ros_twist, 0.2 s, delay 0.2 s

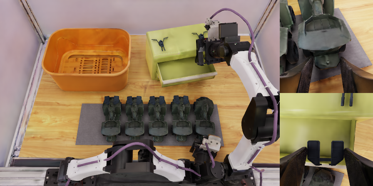R 449 -235 194, 64 24 -73, 24 -96 -11, 63. L 149 -227 41, 95 -28 -15, -28 -96 -1, 45. Camera -183 21 969, 51 2 -86, 1 -100 -1

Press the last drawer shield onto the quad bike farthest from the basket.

right_twist: {linear: {x: -0.113, y: -0.029, z: -0.046}, angular: {x: -0.06, y: -0.05, z: -0.16}}
right_gripper: {position: 0.048}
left_twist: {linear: {x: 0.000, y: 0.000, z: 0.000}, angular: {x: 0.00, y: 0.00, z: 0.00}}
left_gripper: {position: 0.029}
